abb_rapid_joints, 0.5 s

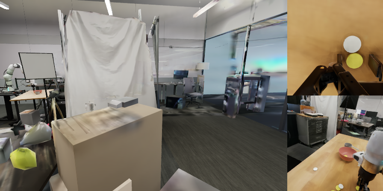R joints 22 26 -6 -142 10 168 -23, 444 114 10, 0 0 -100, -50 86 0, 46. Camera 2899 -3476 615, 7 98 -20, 100 -7 0
MoveAbsJ [22.3,25.9,-6.2,-142.4,9.9,168.1,-23.2], vmax, fine, tool0;
g_MoveTo 46.2;

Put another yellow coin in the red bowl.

MoveAbsJ [22.4,24.7,-6.5,-142.9,9.6,167.6,-23.0], vmax, fine, tool0;
g_MoveTo 0.0;
